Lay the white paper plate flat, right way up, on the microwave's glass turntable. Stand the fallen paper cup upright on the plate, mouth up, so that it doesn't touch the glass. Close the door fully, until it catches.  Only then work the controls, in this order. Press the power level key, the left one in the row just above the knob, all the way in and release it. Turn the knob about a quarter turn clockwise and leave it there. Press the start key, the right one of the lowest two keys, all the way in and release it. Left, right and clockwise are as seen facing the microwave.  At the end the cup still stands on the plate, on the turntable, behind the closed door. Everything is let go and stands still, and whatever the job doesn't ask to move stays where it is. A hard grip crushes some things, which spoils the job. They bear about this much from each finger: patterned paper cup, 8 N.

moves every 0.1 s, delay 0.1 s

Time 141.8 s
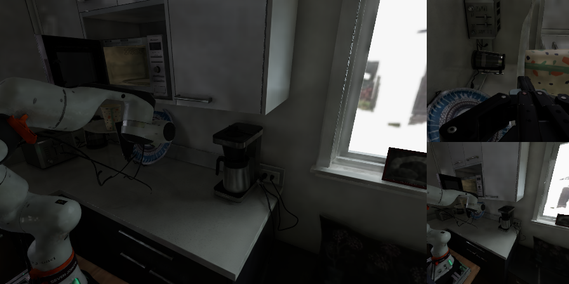C521 R394573497423517561488401513001e375530364

R515424481
R515424485499500497499
R514423488499501497499
R512422495499503497499
R510422502498505496499
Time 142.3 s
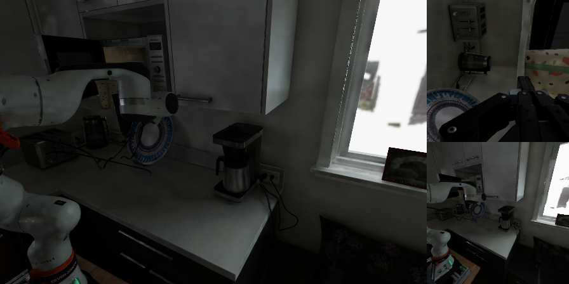C521 R399545488422516561489401512001e372533357

R504427520498510496499
R500432536499514497499
R495452550499516498499
R491469557500516499499
R490483559500516500499
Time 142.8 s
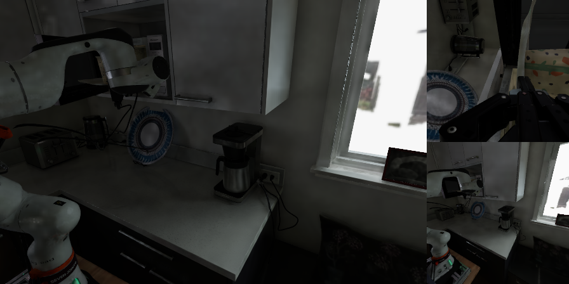C521 R400522494431519570488402515001e370532357

R494490546501512500499
R495496547501512501499
R497498548501512501499
R497499550500513501499
R496500548500511501499
